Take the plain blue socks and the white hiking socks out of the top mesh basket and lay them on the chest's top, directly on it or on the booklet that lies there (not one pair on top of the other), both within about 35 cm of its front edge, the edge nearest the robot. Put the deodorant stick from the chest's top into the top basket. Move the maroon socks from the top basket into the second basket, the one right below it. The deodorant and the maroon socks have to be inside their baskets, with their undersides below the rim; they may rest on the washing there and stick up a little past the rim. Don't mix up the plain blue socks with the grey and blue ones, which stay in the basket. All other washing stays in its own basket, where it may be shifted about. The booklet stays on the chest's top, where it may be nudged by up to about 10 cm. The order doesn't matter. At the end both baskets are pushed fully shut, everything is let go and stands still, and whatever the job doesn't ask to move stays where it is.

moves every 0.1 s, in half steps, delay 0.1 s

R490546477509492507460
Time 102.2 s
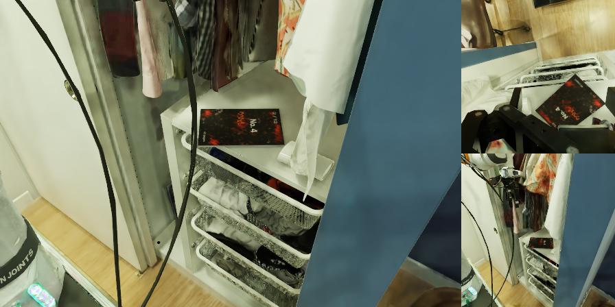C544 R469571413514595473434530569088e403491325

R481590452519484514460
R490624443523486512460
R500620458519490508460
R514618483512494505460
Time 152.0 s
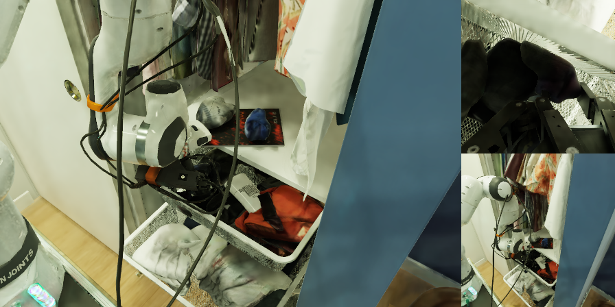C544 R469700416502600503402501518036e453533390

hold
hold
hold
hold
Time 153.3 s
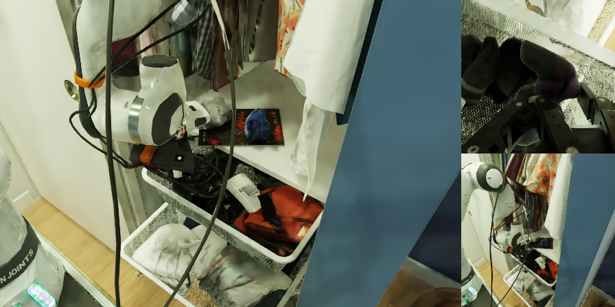C544 R469685415501600502402501519035e450519381

R502494502
hold
hold
hold
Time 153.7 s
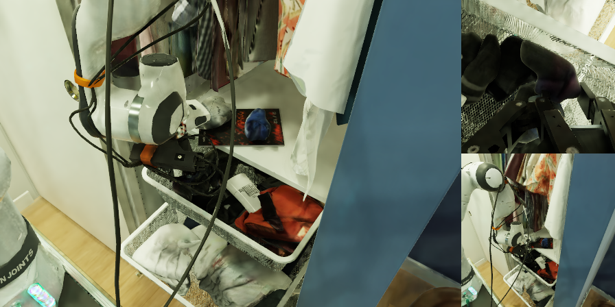C544 R469684416502600502402501519035e449517379

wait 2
R498448498
R499396494
R502372464500508500490
R502396440500516500490
R499454409504534502490
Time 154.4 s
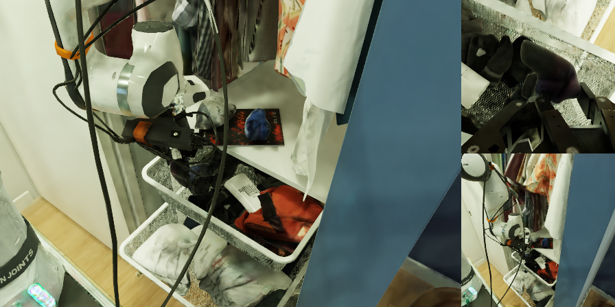C544 R470665412503600503403502523035e444503363

R503484392508550501490
R506506380510554499490
R510512382510554499490
R518540405508548499490
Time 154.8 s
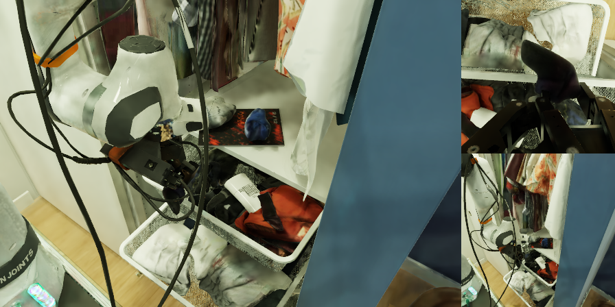C544 R471661389504600506417499556035e442499353

R526568422508542499490
R529608455506534499490
R534622477506528499490
R539624488506526499490
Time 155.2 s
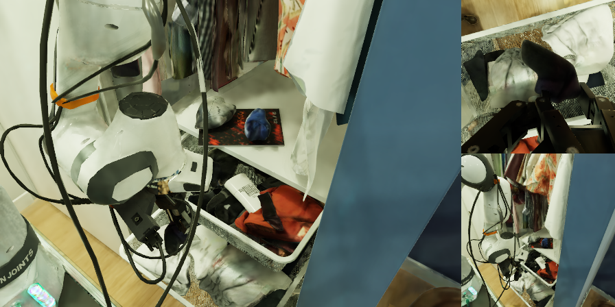C544 R475677374506599510437496578035e460512359

R535622488506526499490
R533620491506520499490
R530624501504512498490
R529626511502506498490
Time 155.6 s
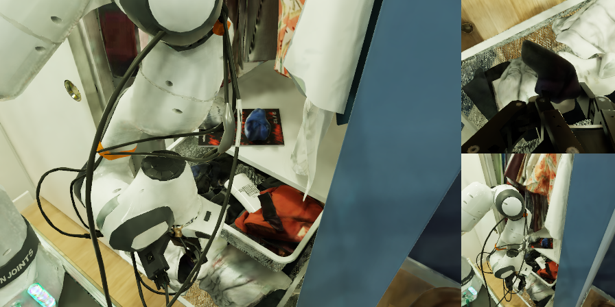C544 R481702371508599512451493587035e480541366

R529626515
R525608515
R519594512
R512570505
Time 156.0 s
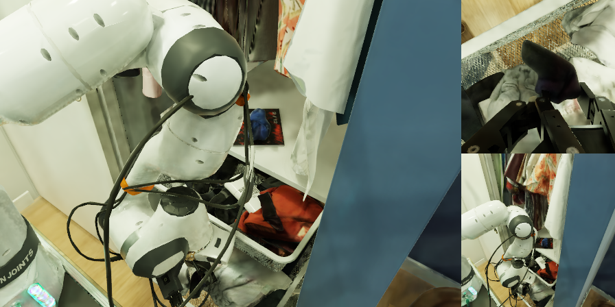C544 R486726374508599513452492588035e486565368

R508560503
R506548501
R508542503
R508530503
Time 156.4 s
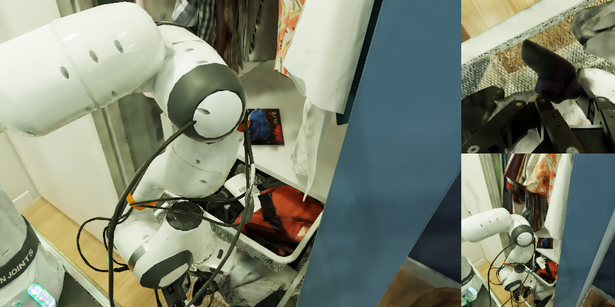C544 R486737374508599513452492588035e486576369

R506518501
R504506498498500500521
R504504498498500500521
R504502498498500498521
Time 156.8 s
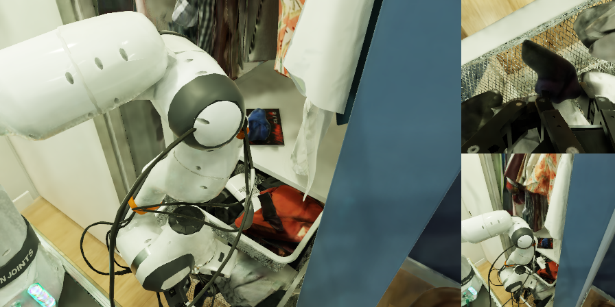C544 R487741375508599513452492588038e486579369

R502502498500500498515
R500502498500500498506e500502498
hold
hold
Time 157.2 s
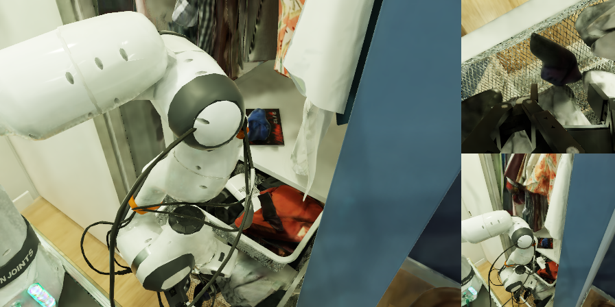C544 R487741375508599513452493588056e486580369

hold
hold
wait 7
R496448496
R493398491
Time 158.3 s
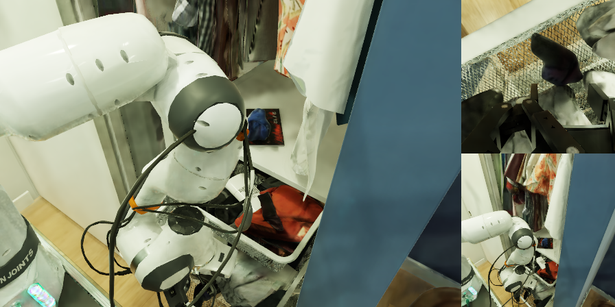C544 R487740375509599513452493588056e486577368

R487362487498488500500
R485368488496478500500
R485382490496466496500
R483382494495454493500
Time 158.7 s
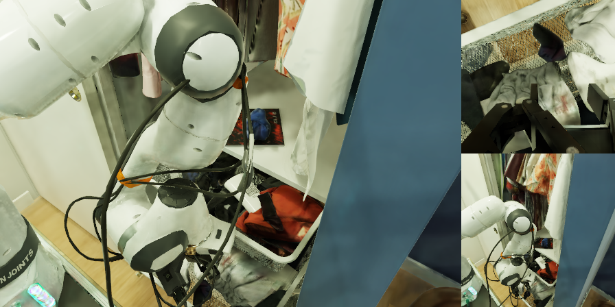C544 R486715373509599513442494581056e484555369

R486384499495454493500
R490390503497456494500
R508416521500476496500
R519436532504496496500
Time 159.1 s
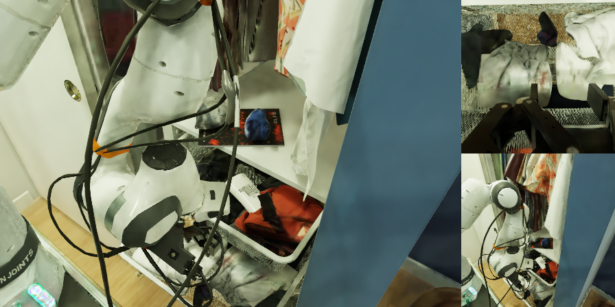C544 R484694374510598514420500560056e475534370

R526470543506500497500
R522490540506500497500
R536502558513500493500
R558500584520500486500
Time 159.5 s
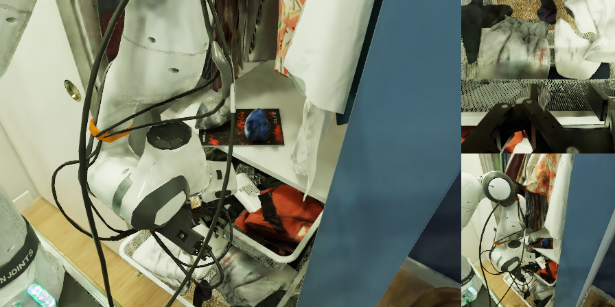C544 R489686381513597518419500558056e470525367

R573500610526500483500
R571502610524502482500
R562502597522502484500
R557500588520500486500
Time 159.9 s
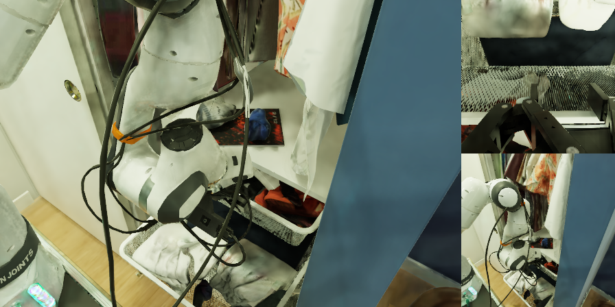C544 R504686402525591534419500558056e474533371

R538500560515500491500
R524498537509500495500
R509498515
R507498511
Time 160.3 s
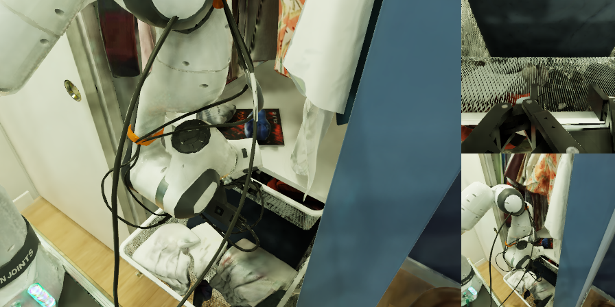C544 R511687413530586542419500558056e475539374

R505498511
R503498508
R503496506
R503496506
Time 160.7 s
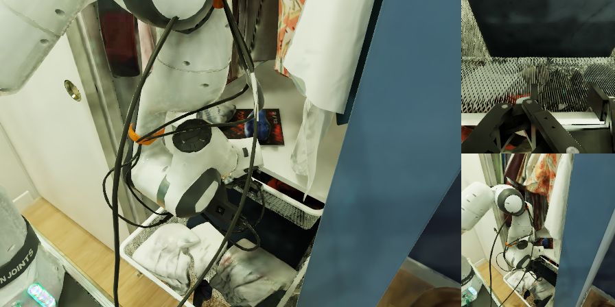C544 R511687413530586542419500558056e475539373

R503496506
R503496506
R503496506
R503496506
R471504465493500505500
R442514424485500512500
R419524391474500519500
R426526400472500519500
R433538409470500521500
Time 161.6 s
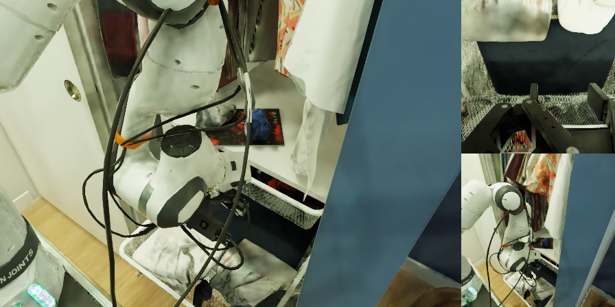C544 R500691398522593530419500558056e475536372

R429546410470500521500
R429548408469500523500
R431548406470500521500
R433546407470500521500
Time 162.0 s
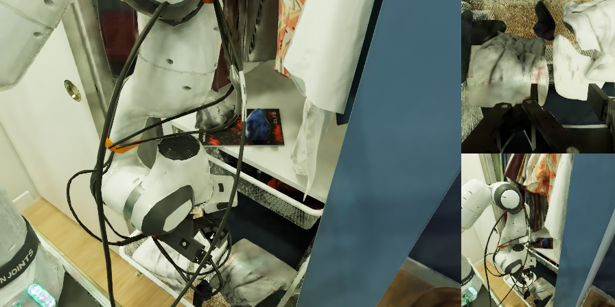C544 R485700379506599509419499558056e474537373

R433546407470500521500
R433548411467500523500
R435552411467500523500
R451574431474500517500
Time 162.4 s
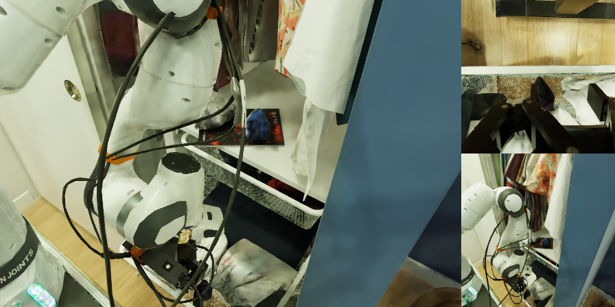C544 R470710359489598486419499559056e475544376

R465592450481500512500
R486594476489500505500
R498580496
R506546505
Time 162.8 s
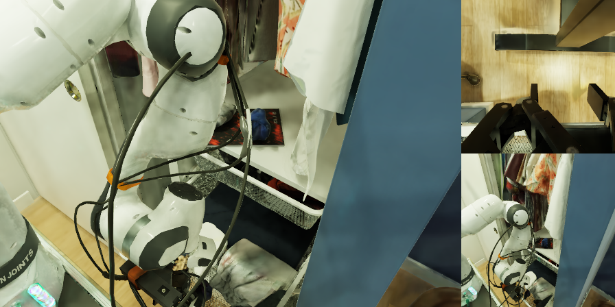C544 R464728351482595475419500558056e478561381

R500528498498500502500
R511510513500500500500
R523502531504500496500
R549498567517500488500
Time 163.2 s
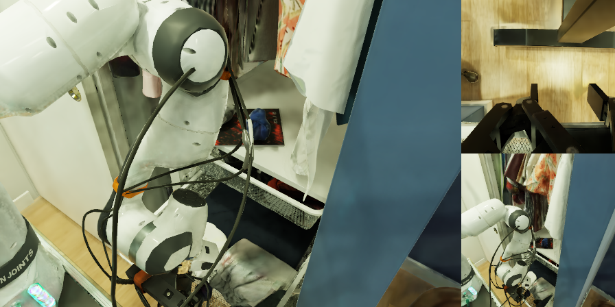C544 R466734353482595476419500558056e478567381

R572498598530500479500
R586500619537500474500
R581502611535500475500
R576504606535500475500
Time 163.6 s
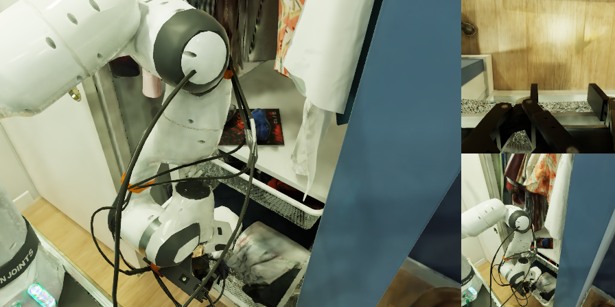C544 R478733371495600494419500558056e479566380

R577504608537500474500
R579504611537500474500
R579502611535500475500
R578502606533500477500
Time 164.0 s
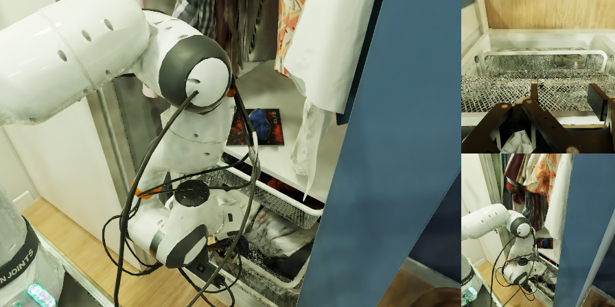C544 R496734395516596522419500558056e479576379

R576500604533500477500
R553500572522500484500
R532500541511500493500
R512498517
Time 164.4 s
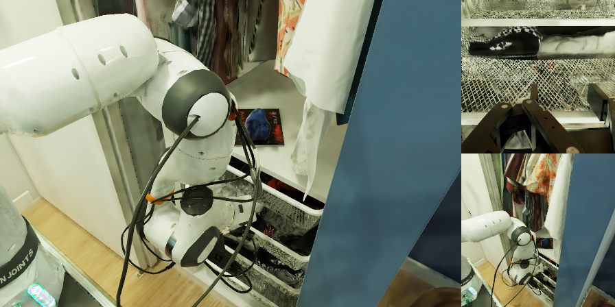C544 R509735413528588539419500558056e479585378

R511496515
R507496511
R503496506
R503496506
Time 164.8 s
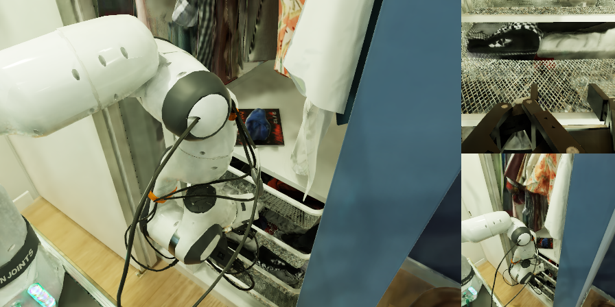C544 R510735414528588539419500558056e479585378

R503496506
R503494506
R503496506
R503496506
R503496506
R475474467498500502500
R445454426496500504500
R433442409487500509532
R447446428483500512532
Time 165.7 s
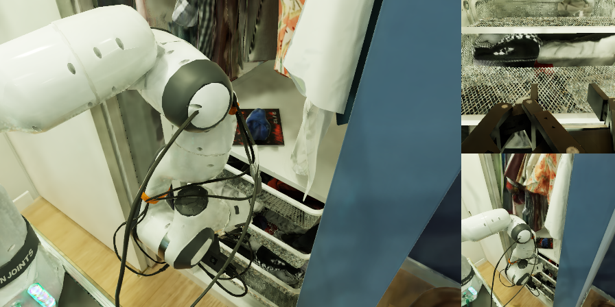C544 R504730405527589537419500559057e480580378

R475462467487500511530
R482476476491500507521
R486496484498498502512
R493500493
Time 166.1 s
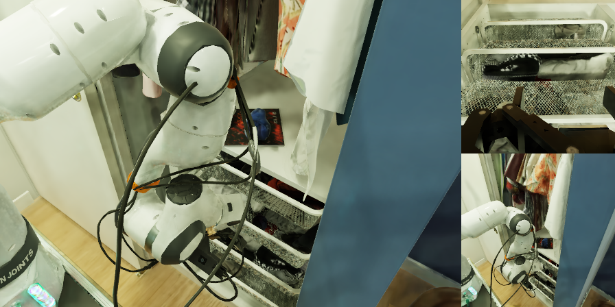C544 R498723398522593530419500559086e480569379

hold
hold
R498500496
R498502498
R496500498
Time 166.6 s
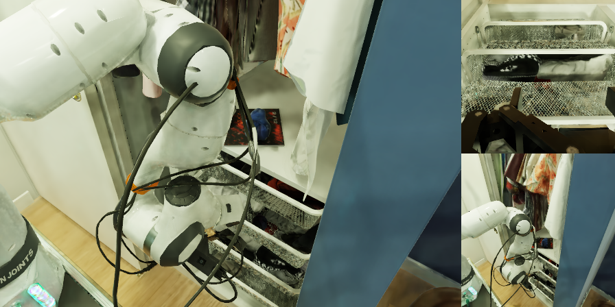C544 R498723397522593531419500558088e480569379

hold
hold
hold
hold
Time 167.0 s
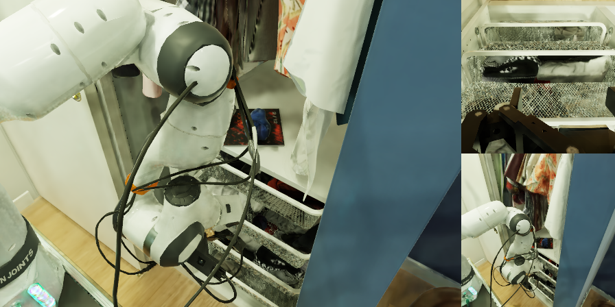C544 R497723397521593530419500558088e480569379

hold
hold
hold
hold
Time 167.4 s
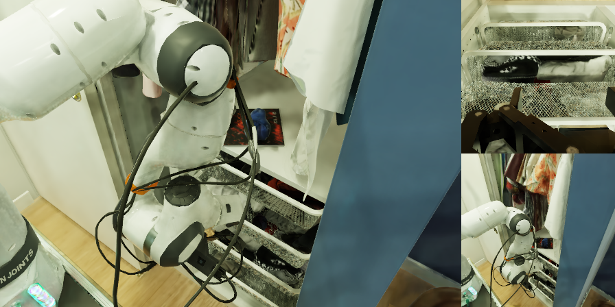C544 R498723397521593530419500558088e480569379

hold
hold
hold
hold
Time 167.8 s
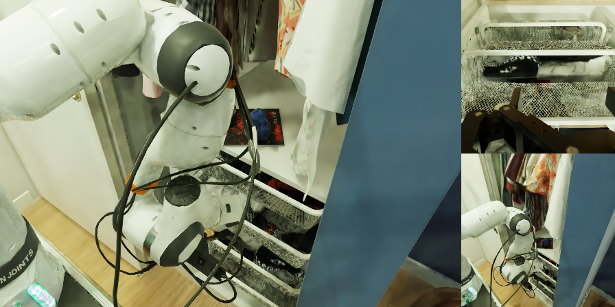C544 R497723397521593530419500558088e480569379

hold
hold
hold
hold
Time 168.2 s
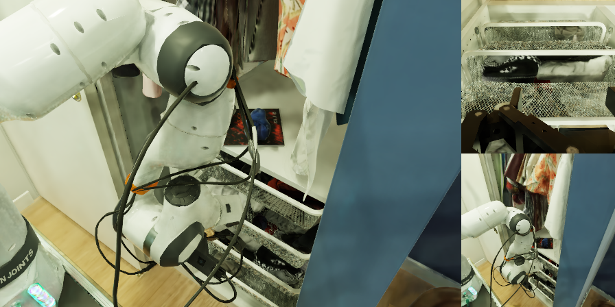C544 R497723397521593530419500558088e480569379

done
